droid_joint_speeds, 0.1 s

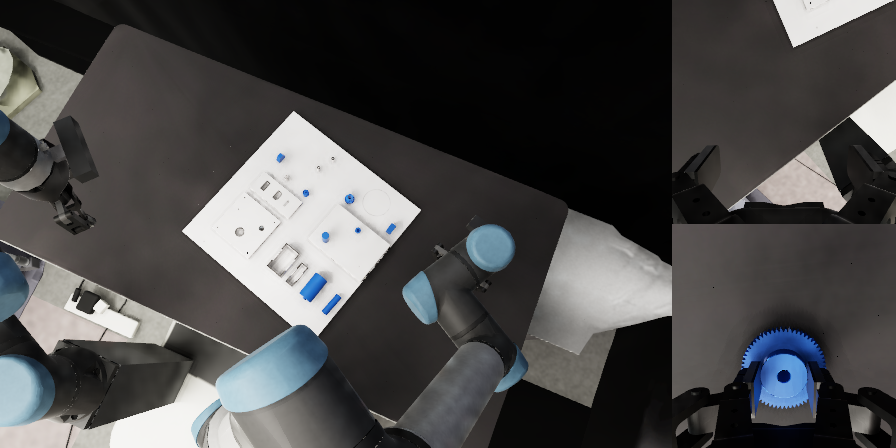R joints -210 -68 116 -138 -90 -14, 520 -401 32, 0 0 -100, -29 -96 0, 31. L joints -203 -116 115 -89 -90 18, 334 254 316, -1 1 -100, -66 -75 0, 85. Camera 269 -231 1130, 22 9 -97, 39 -92 0

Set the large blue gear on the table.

[0.00, 0.00, 0.00, -0.01, 0.00, 0.00, 1.00, -0.05, 0.17, -0.06, -0.11, 0.00, -0.09, 0.00]
